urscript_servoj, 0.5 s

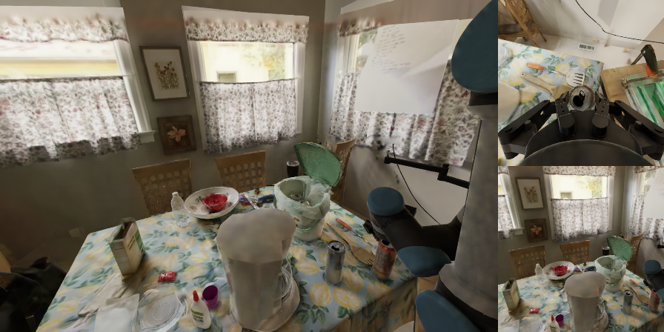R joints -225 -82 160 -189 -118 51, 238 -207 153, -10 -55 -83, -98 18 -1, 54. Camera 236 471 663, 63 -69 -36, -75 -66 -7
servoj([-3.9218, -1.4235, 2.7882, -3.3034, -2.0523, 0.8821])
rq_move(92)

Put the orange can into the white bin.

servoj([-3.9013, -1.7332, 2.7139, -2.9069, -2.0611, 0.9045])
rq_move(93)
